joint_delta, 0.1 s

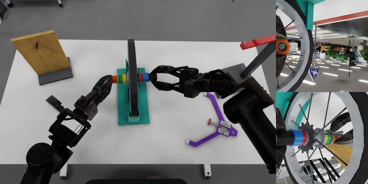R joints -35 -36 37 -81 7 -18 47, 547 -45 162, 33 82 -46, 76 7 65, 28. L joints 4 23 -7 -101 112 21 2, 530 116 161, 84 -53 -6, 7 0 100, 28. Camera 154 26 861, 43 -2 -90, 1 -100 3

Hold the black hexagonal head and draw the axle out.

R549488490512633379315472 L502495523429603469706472
